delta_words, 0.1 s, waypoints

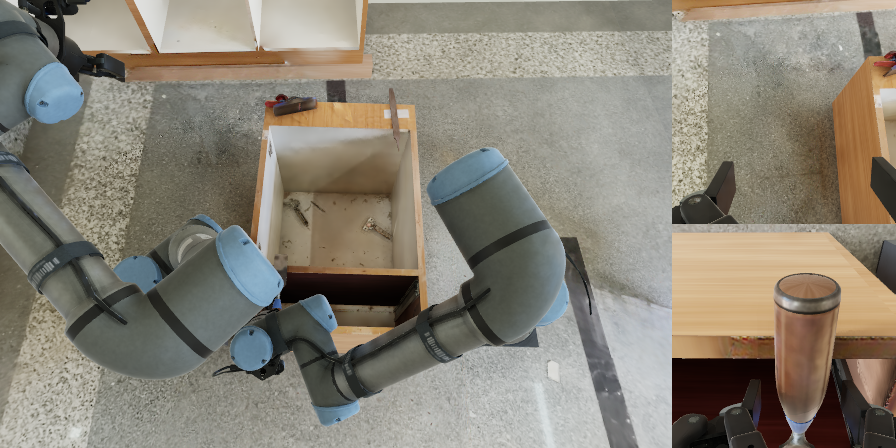R -140 1037 190, 1 94 35, -100 0 2, 57. L -470 642 602, 2 88 47, 100 -2 -2, 88. Camera 1065, 1 92 40, 100 -1 0

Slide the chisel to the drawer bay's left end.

R right 9 up 57 near 20 tipaway 0 close 1
